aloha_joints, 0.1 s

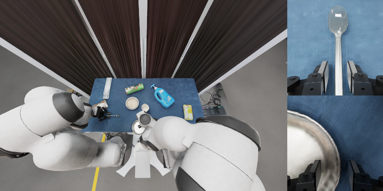R joints 50 5 3 -170 -1 175 -25, 189 0 24, 0 0 -100, 54 -84 0, 34. L joints 2 14 35 -156 -51 131 128, 256 360 22, 2 -58 -81, -100 -2 -1, 24. Camera 121 -1 898, 38 3 -93, 4 -100 -1
[0.032, 0.249, 0.609, -2.725, -0.895, 2.284, 2.242, 0.28, 0.875, 0.085, 0.046, -2.968, -0.010, 3.053, -0.429, 0.40]

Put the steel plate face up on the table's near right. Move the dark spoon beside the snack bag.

[0.032, 0.249, 0.609, -2.725, -0.895, 2.284, 2.242, 0.28, 0.874, 0.084, 0.047, -2.969, -0.015, 3.053, -0.420, 0.40]
